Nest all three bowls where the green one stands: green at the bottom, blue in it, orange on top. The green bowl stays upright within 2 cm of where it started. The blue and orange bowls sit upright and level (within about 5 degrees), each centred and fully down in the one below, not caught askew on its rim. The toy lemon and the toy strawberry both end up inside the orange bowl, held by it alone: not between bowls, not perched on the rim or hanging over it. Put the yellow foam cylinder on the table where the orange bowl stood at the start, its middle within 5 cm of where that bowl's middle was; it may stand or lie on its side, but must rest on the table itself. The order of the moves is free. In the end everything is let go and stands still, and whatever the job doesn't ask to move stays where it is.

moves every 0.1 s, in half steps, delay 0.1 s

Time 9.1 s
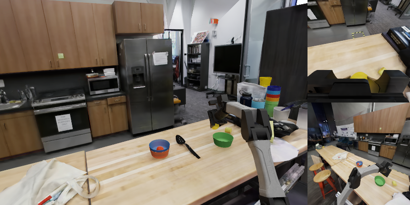C517 R593625508487565575599501516049

R503470488
R500482491
hold
R500514500
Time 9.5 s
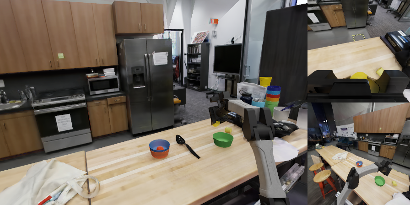C517 R593619506486563577599501517049

R500516500
R500516500
R501514502
R501512502
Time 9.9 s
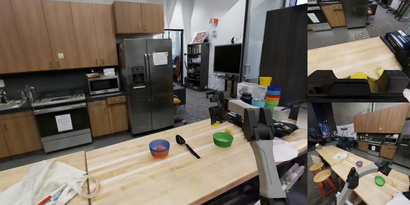C517 R593620506486563576599501517049

R499510503
R501510502
R501510502
R499510503
R499510503
R499508503
R501508502
R501508502
R501508502
R501508502
R501506502
hold
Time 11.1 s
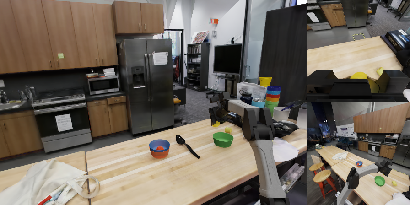C517 R593621506486564576599501517049

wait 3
R489492490498500501490
R478490482496502500490
R458486462491506500490
R439484445487510500490
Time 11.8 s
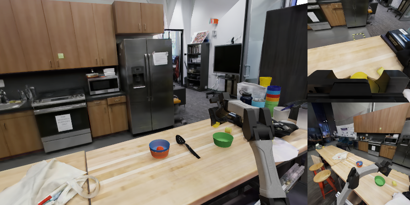C517 R592621506487564576599501516048

R440482442487510500490
R440480429487512500490
R447470421488516499490
R452466416488518499490
